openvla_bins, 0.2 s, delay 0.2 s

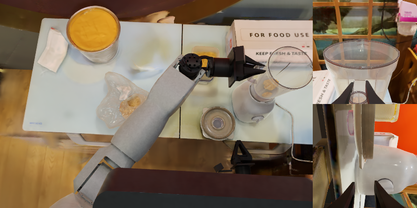R 319 155 1115, -5 -93 37, -1 -37 -93, 25. L 311 -105 855, 100 4 0, -4 96 -27, 15. Camera 1150, 0 -27 -96

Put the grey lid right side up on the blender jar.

128 128 128 128 128 128 75 129 127 125 128 129 128 11
